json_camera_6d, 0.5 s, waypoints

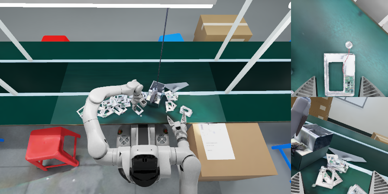R 242 144 1290, -2 -62 78, 94 -29 -20, 119. L -70 94 1469, -2 51 86, -72 59 -37, 76. Camera 1359, 2 -51 -86
{"right": {"position": [0.242, 0.144, 1.290], "rotation": [-0.349, -0.727, -0.591, 0.937, -0.287, -0.199], "gripper": 0.119}, "left": {"position": [-0.070, 0.094, 1.469], "rotation": [0.696, 0.625, -0.353, -0.718, 0.593, -0.365], "gripper": 0.076}}

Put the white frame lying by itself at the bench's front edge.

{"right": {"position": [0.242, 0.144, 1.290], "rotation": [-0.349, -0.727, -0.591, 0.937, -0.287, -0.199], "gripper": 0.119}, "left": {"position": [-0.071, 0.112, 1.498], "rotation": [0.697, 0.625, -0.351, -0.717, 0.592, -0.368], "gripper": 0.077}}
